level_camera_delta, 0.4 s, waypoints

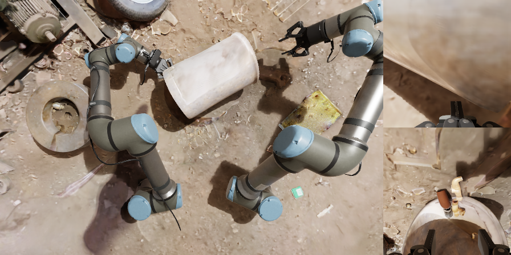R 369 928 289, -63 76 -12, 30 10 -95, 52. L -128 1091 191, 79 38 -49, -47 -13 -87, 0. Camera 1110, -4 100 -8, 100 4 0

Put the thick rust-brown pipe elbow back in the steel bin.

R386586511495479484499 L500500500500499500501
